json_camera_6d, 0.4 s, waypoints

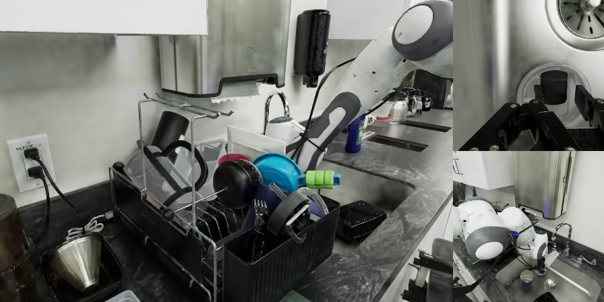R 161 225 1019, 1 92 40, 72 27 -64, 41. Camera 594, 0 -94 -34
{"arm": {"position": [0.161, 0.225, 1.019], "rotation": [0.698, -0.294, 0.653, 0.716, 0.273, -0.643], "gripper": 0.041}}

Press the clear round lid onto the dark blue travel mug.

{"arm": {"position": [0.157, 0.235, 1.022], "rotation": [0.681, -0.291, 0.672, 0.732, 0.257, -0.631], "gripper": 0.041}}
